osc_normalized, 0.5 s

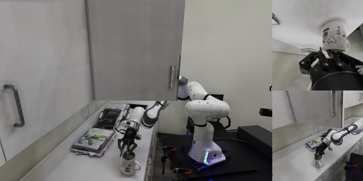R 515 -25 102, 43 67 -60, -87 49 -6, 27. Camera 566 758 745, -16 -95 -28, -99 17 0

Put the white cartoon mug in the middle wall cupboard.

[0.006, -0.003, 0.008, -0.001, -0.009, -0.005, 1.00]
